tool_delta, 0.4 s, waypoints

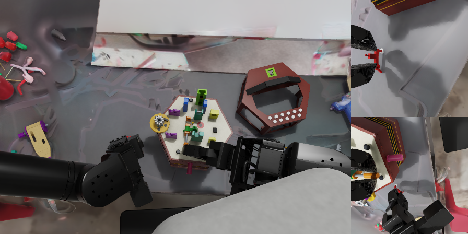R 30 764 157, -60 76 25, -77 -63 9, 11. L -146 878 212, -14 90 41, -93 2 -37, 22. Camera 914, 0 95 31, 100 0 0

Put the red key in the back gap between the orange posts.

R500500500500500500489 L488497494502530499500
